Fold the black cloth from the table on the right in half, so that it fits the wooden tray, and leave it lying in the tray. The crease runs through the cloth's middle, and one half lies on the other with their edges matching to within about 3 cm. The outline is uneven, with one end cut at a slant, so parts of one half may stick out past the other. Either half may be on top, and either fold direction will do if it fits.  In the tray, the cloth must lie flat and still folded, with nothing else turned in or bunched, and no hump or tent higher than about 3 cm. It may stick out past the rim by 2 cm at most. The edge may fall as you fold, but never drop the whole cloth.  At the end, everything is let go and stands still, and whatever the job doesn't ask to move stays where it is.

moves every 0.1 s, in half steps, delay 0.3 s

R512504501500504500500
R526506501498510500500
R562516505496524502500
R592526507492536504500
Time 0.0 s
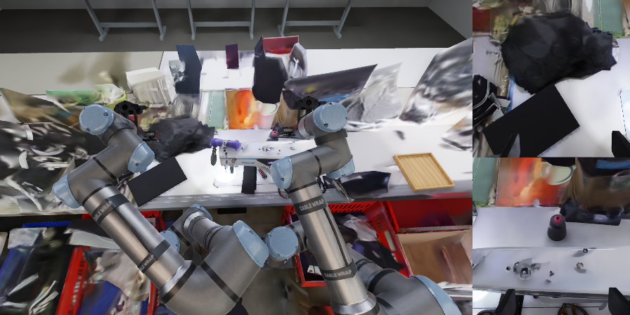C558 R562665383498586551600500504088 L414667375498589546600499507087

R638538511490552503500
R674548513486566505500
R703554515484576505500
R722560514484584507500
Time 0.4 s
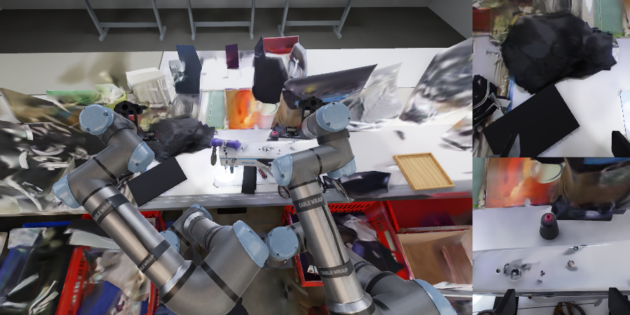C558 R568666383501587549600501496088 L414667375498589546600499507087

R734562514482588507500
R740564513482590507500
R742566513482592507500
R744568513482592507500
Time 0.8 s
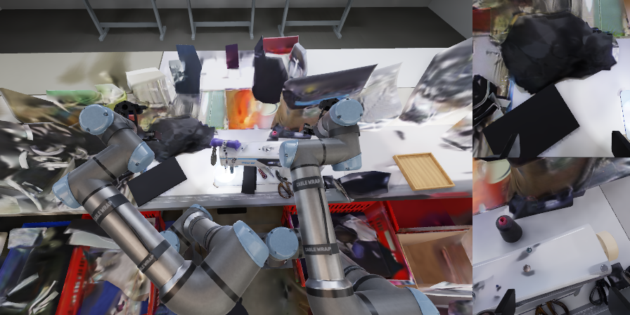C558 R590673385513590541594501467088 L414667375498589546600499507087

R736582513484588505500
R728596512484582505500
R714622513486574505500
R700644513486566505500
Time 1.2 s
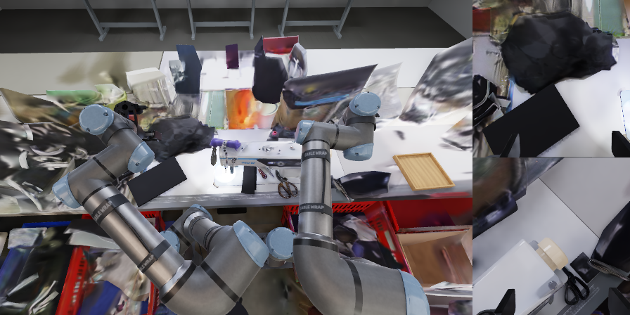C558 R619680387523593527575500434088 L414667375498589546600499507087

R690660512488560503500
R682670512488556503500
R676674511490554503500
R672674513490554503500
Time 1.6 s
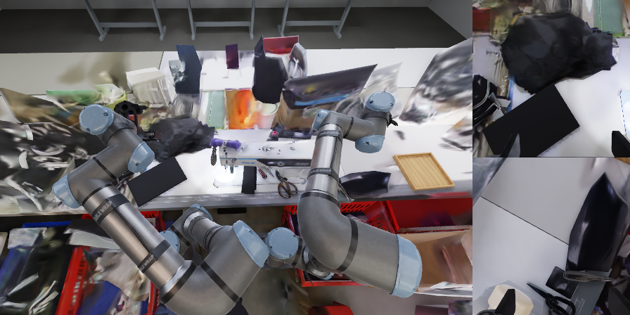C558 R645694389527595512550497414088 L414668375498589546600499507087

R656658510490548503500
R640644509492544504500
R610612508494534502500
R584586506496526502500
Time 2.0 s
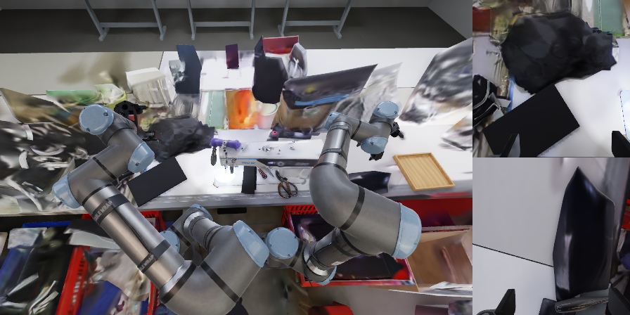C558 R666714391528596501530493405088 L414668375498589546600499507087

R554556503496516500500
R534534502498510500500
R518518501
R510510501
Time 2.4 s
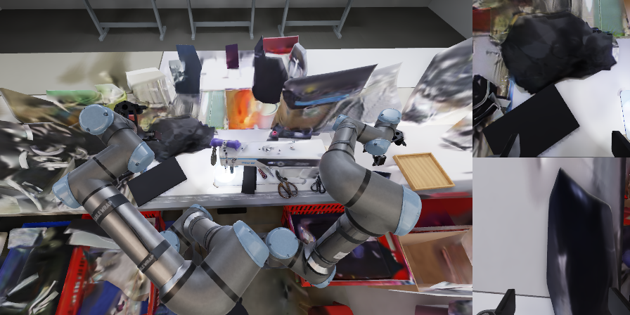C558 R680729392526596494515490402088 L414668375498589546600499507087

R506504500
R504502500
hold
hold
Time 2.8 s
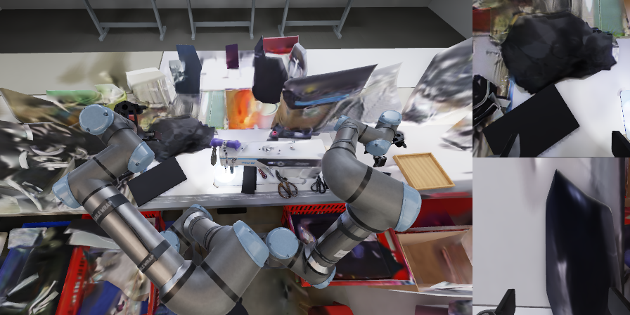C558 R683732392526596493512489401088 L414668375498589546600499507087

hold
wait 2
R502512500500498504487
R504524500500498508487
R510560503497498518487
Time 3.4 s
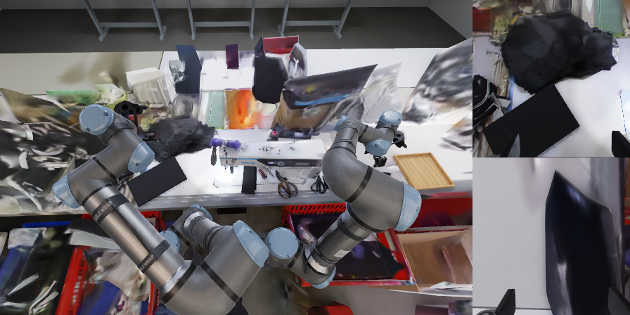C558 R683732392526596493511489401088 L414668375498589546600499507087

R516590503497498526490
R524626503494498538500
R528650503494498544500
R526648503494498542500
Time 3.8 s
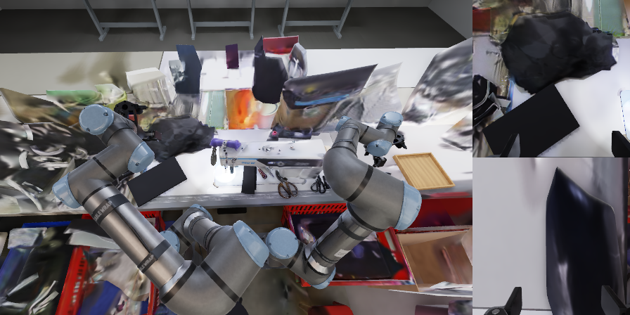C558 R684735392523597493512490401076 L414668375498589546600499507087

R524638503494498538500
R516612501495500528500
R510590501497500520500
R506572500497500512500
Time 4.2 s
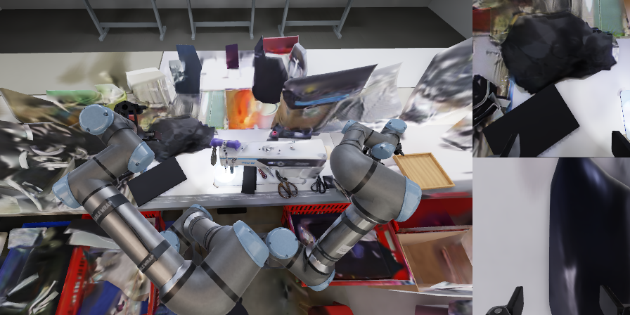C558 R687751393507599490515489402075 L414668375498589546600499507087

R502560500500500508500
R500542500
R500526500
R498514500
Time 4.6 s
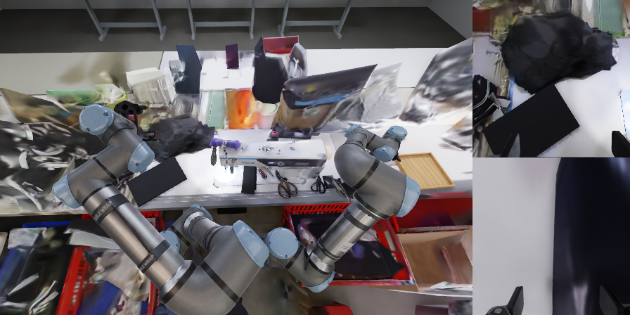C558 R689763393498599488516489402075 L414668375498589546600499507087

R498508500
R498504500
hold
hold
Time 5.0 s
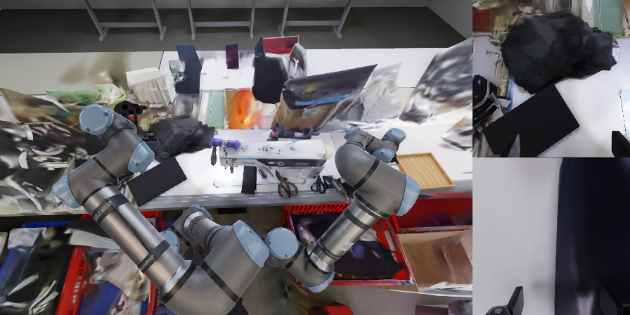C558 R689767393497599489516489402075 L414668375498589546600499507087

R500498500500500500460
R500498500500500498460
R500498500500500498460
hold
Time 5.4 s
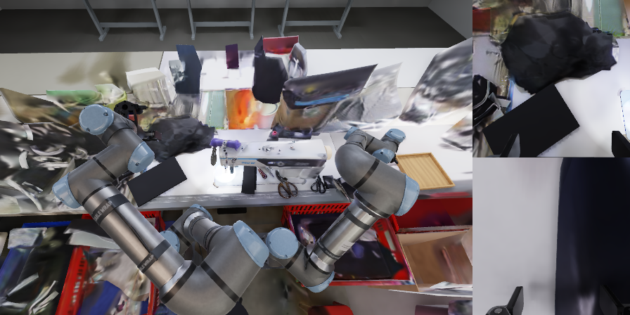C558 R689767393496599489516489402075 L414668375498589546600499507087

R500496500500500498460
R500496502500500500460
R500498500500500500466
R500498500500500500466
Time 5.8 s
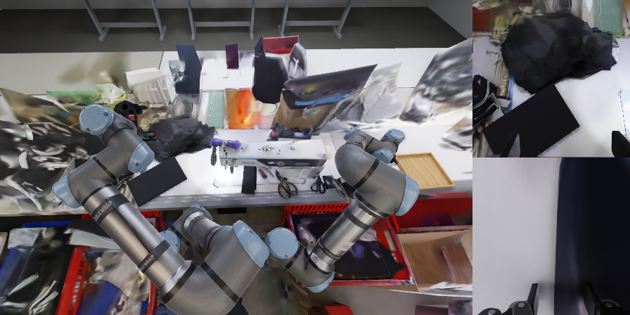C558 R689768393497599489516489402041 L414668375498589546600499507087

R500500500500500500476
R500502500500500500490
R500502500500500502491
R500502500500500502491
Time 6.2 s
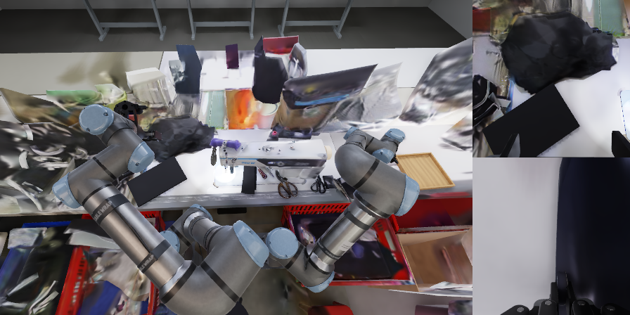C558 R689767393497599489516489402010 L414668375498589546600499507087

hold
hold
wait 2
R502490496
R502476492
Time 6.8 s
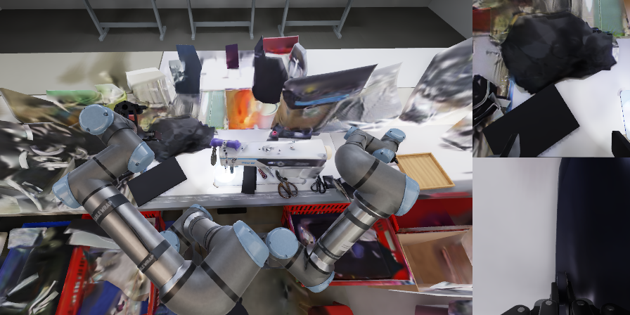C558 R689767393497599489516489402010 L414668375498589546600499507087

R507442482
R509410472
R516378467500498498491
R518358459
R524344455500494496491
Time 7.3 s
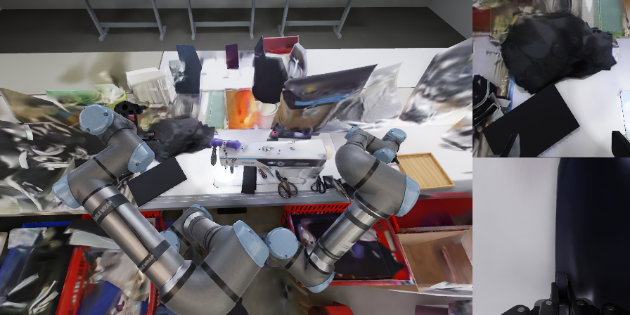C558 R689765392496599488516489402010 L414668375498589546600499507087

R531336452500492494491
R539330450500488492491
R543328448500486492491
R569332452501474486491
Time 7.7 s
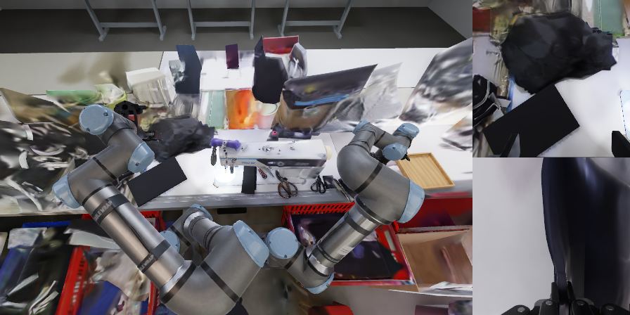C558 R691750387496599488517489402010 L414668375498589546600499507087

R593340455499462482491
R630352461499444476491
R662364465498432470491
R686394468498420466491
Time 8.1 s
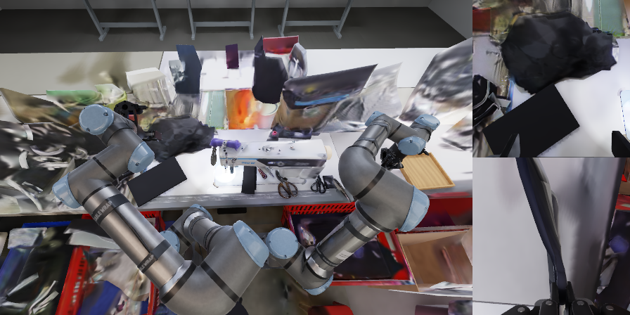C558 R697731382500599488523488403010 L414668375498589546600499507087

R702424471496412462491
R712452471496408460491
R716472471496404458491
R718484474496404458491
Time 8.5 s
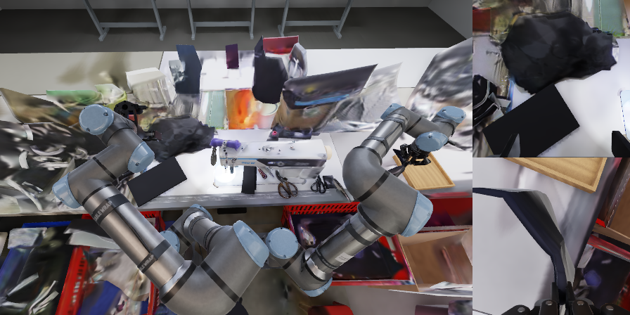C558 R715715377514598490546484413010 L414668375498589546600499507087

R720490474496402458491
R718494474496404458491
R718496474498404458491
R698496476498412460491
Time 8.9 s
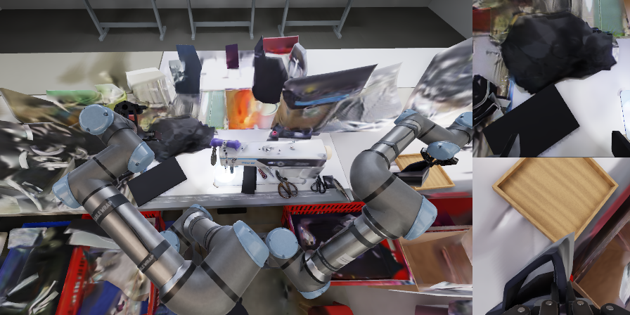C558 R741711374533595498573474437010 L414668375498589546600499507087

R679496478498420464491
R641496481498436470491
R607496486499452476491
R569496492499468484491
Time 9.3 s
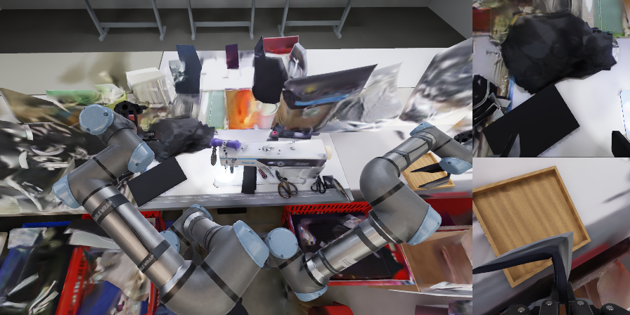C558 R766711371545588514587460470010 L414668375498589546600499507087

R540494496501482490491
R522494499500490494491
R512494501
R506494500
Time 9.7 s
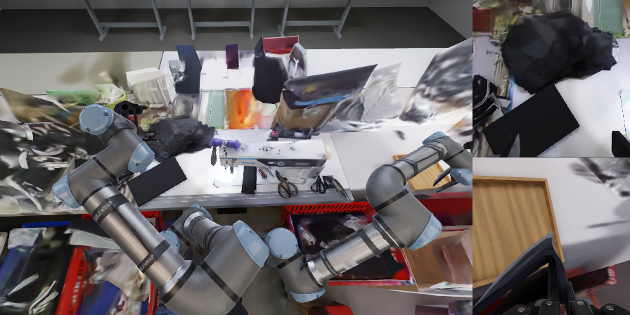C558 R781711370550583524587451490010 L414668375498589546600499507087

R504494500
R502494500
R500496500
hold
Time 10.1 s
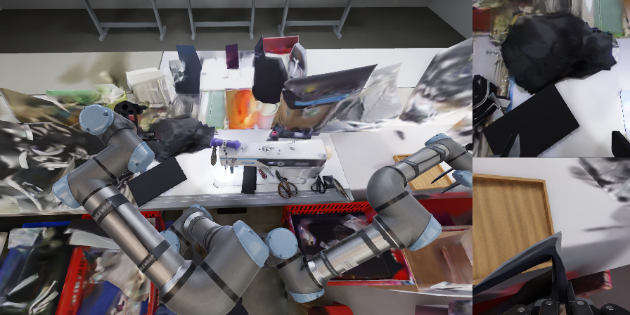C558 R783711369550583525586450493010 L414668375498589546600499507087

hold
hold
hold
hold
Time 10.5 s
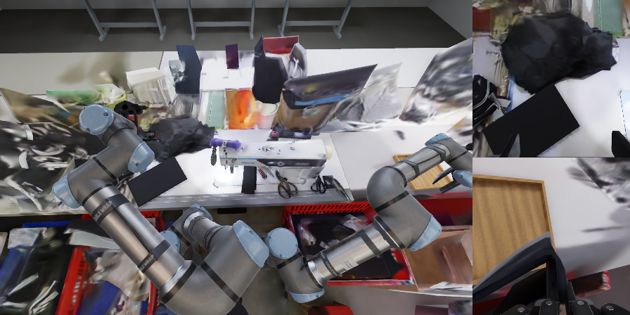C558 R783711370551582526586449493010 L414668375498589546600499507087

R500496500
R500496500
hold
hold
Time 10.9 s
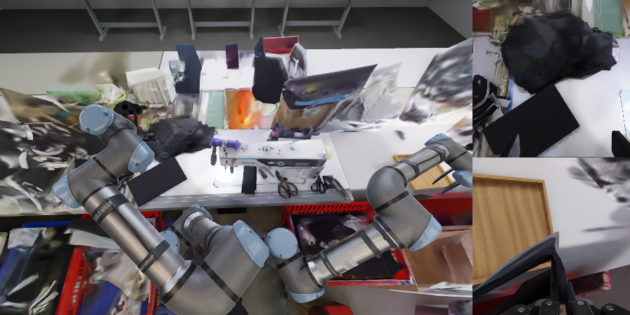C558 R783711369551582525586450492010 L414668375498589546600499507087

hold
hold
hold
hold
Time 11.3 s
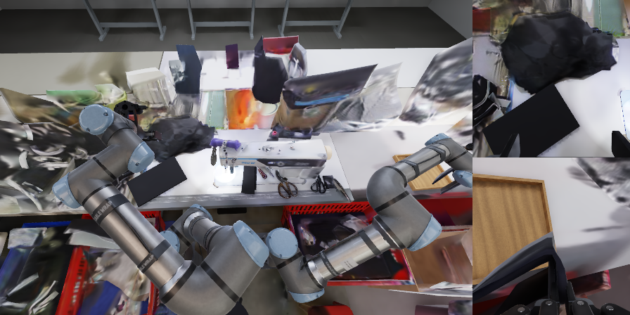C558 R783711369551582525586450492010 L414668375498589546600499507087

R500514502
R502526502
R504560508
R505592514
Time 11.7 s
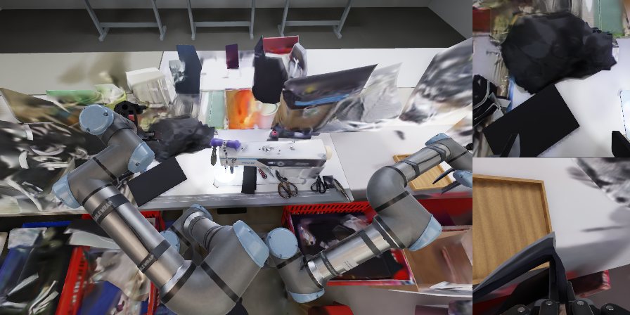C558 R783711369551582525586449492010 L414668375498589546600499507087

R506612536
R505620558
R498614582
R491606598
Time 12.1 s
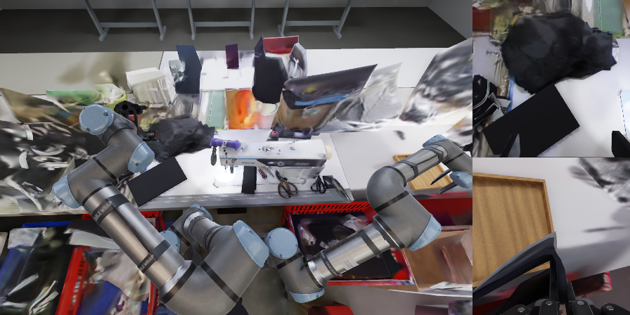C558 R783715370551582526586449492010 L414668375498589546600499507087

R478598609
R468590614
R460586610498498500491
R453586602496498502491
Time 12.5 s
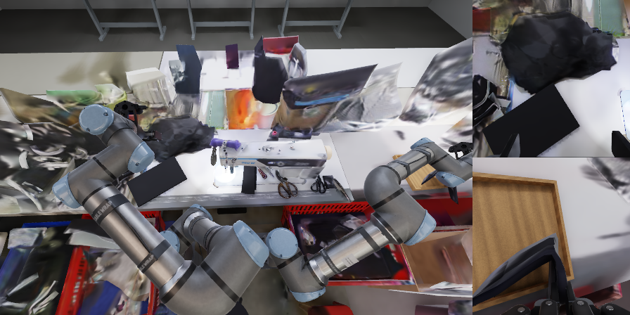C558 R783728379551582526586449492010 L414668375498589546600499507087

R449588591494496502491
R447592583492496502491
R448588575490494501491
R450588569488494501491
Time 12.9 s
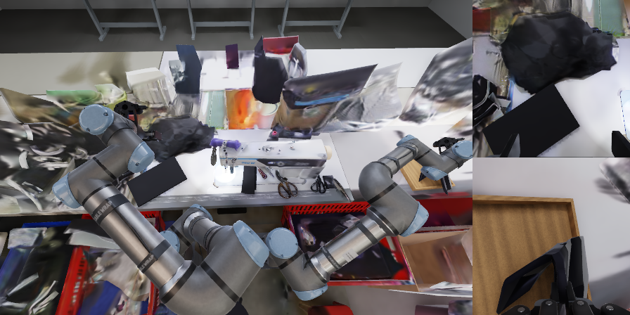C558 R779737392551582526586449493010 L414668375498589546600499507087

R453586564486492501491
R455586558484490503491
R457582554484490503491
R459576550484490503491
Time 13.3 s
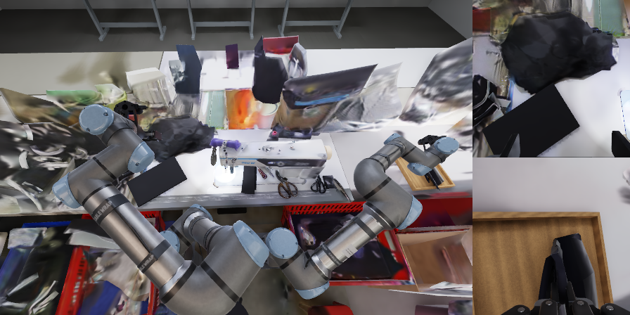C558 R773746402550583524586449497010 L414668375498589546600499507087

R464566542486492501491
R470556538488492501491
R479542527492494502491
R485532517494496502491
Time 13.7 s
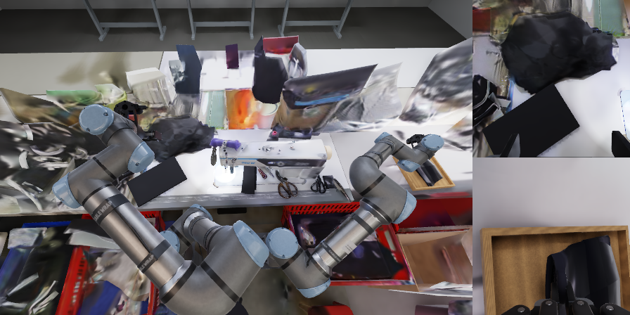C558 R768755409549585520586450503010 L414668375498589546600499507087

R489522509
R494516504
R496514502
R496512502
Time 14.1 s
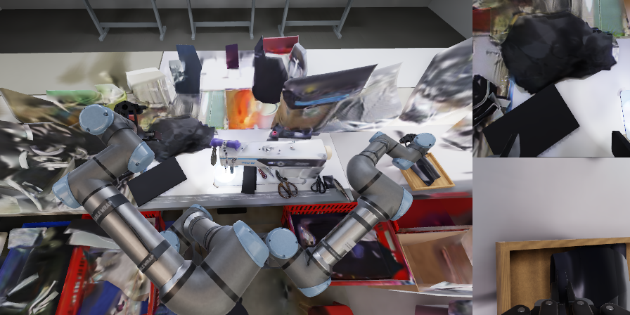C558 R765759412548586518586450507010 L414668375498589546600499507087

R496512500
R498508500
R498506500
hold
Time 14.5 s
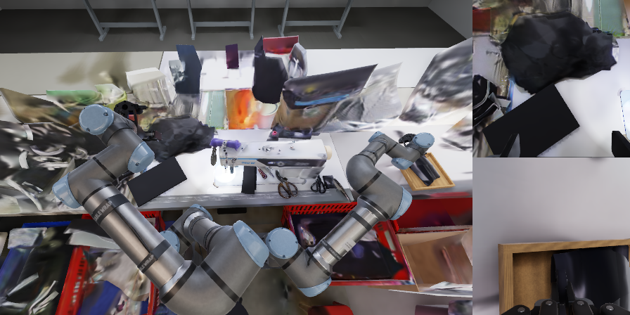C558 R765760413548586518586450508010 L414668375498589546600499507087

hold
hold
hold
hold
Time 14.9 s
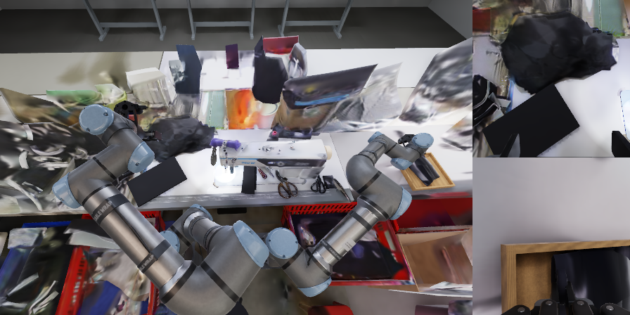C558 R764761413548586518586450508010 L414668375498589546600499507087

R502496500
R502496500
R502496500
R502496500
R502496500500500500522
R502498500500500500522
R500498498500500500522
R500500498500500500522
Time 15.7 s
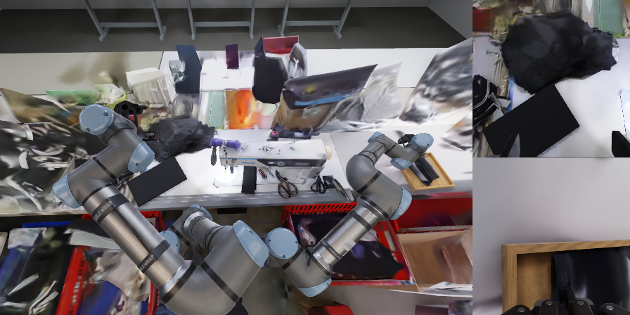C558 R764761413548586518587450508010 L414668375498589546600499507087

R500502498500500500513
hold
hold
hold
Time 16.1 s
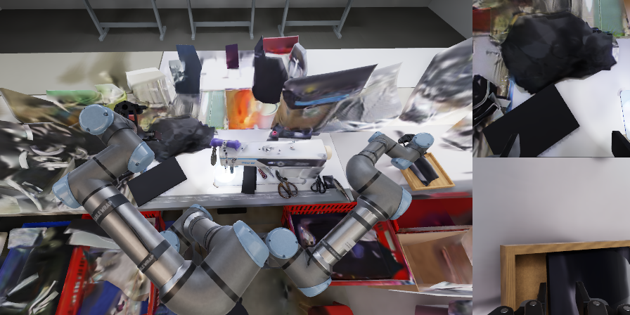C558 R765761413548586518586450508032 L414668375498589546600499507087

hold
hold
hold
hold
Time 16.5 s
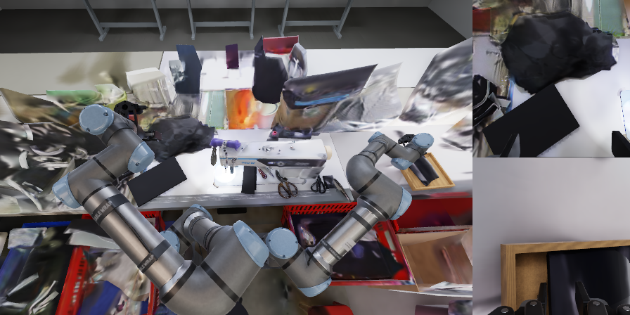C558 R765761413548586518587450508031 L414668375498589546600499507087

R500488500
R500476500
R498448498
R496422496
R487396479500500500540
R476380465500500500540
R457368438500500500540
R440362415500500500540
R431358398500500500540
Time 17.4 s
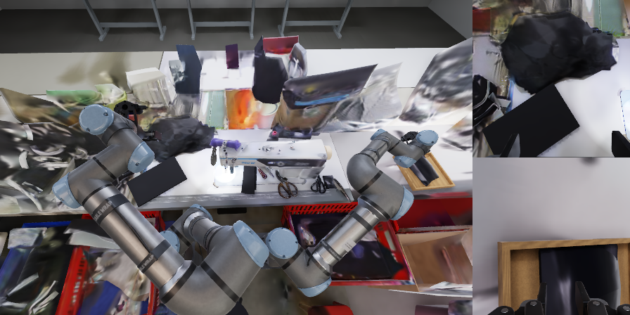C558 R764753412548586518586450508031 L414668375498589546600499507087

R424356390500500500530
R428368394500500500517
R433380404500500500517
R448406423500500500507
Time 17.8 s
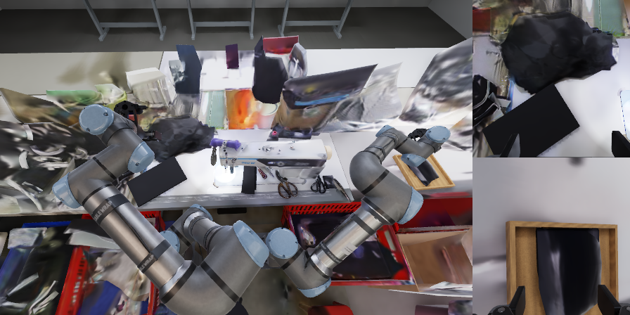C558 R758737403548586518587451508071 L414668375498589546600499507087

R459430442
R474454463
R483474477
R491486487
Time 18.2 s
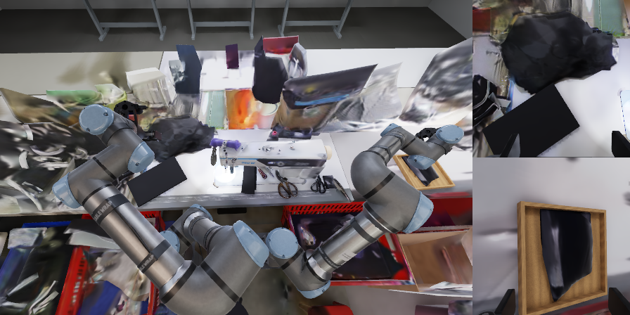C558 R750723392548586518586450508088 L414668375498589546600499507087

R496492494
R498496496
hold
hold
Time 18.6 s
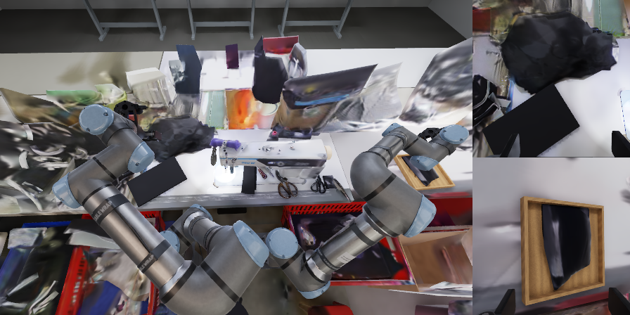C558 R748718388548586518587450508088 L414668375498589546600499507087

hold
hold
hold
hold
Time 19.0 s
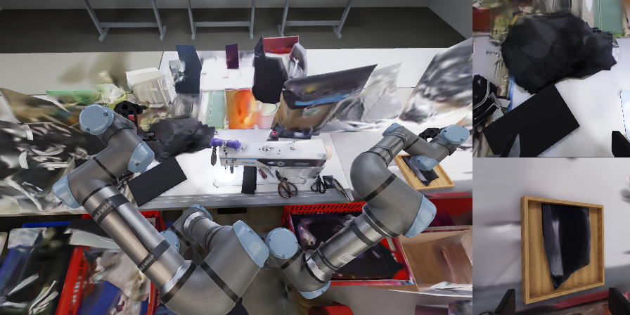C558 R748718388548586518587451508088 L414668375498589546600499507087

hold
hold
hold
hold
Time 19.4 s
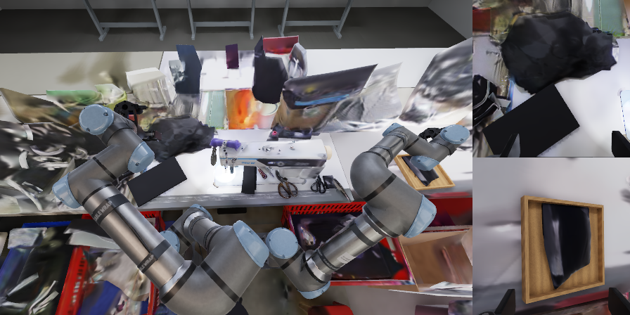C558 R747718388548586518587451508088 L414668375498589546600499507087

hold
hold
hold
hold
